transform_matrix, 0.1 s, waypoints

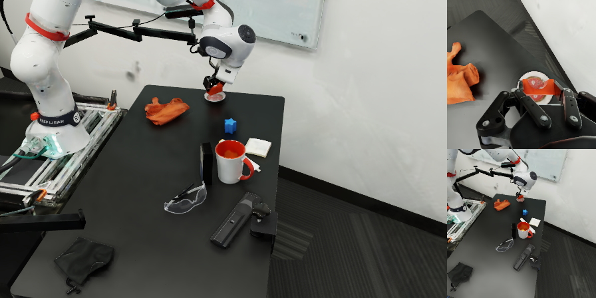R 438 384 56, -41 39 -82, 69 72 0, 60. Camera 725 -924 819, -15 76 -63, 98 19 0
matrix: -0.591 0.694 -0.410 0.438 0.573 0.720 0.392 0.384 0.567 -0.003 -0.823 0.056; gripper: 0.060

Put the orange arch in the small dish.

matrix: -0.590 0.696 -0.410 0.438 0.573 0.718 0.394 0.385 0.569 -0.002 -0.823 0.045; gripper: 0.020
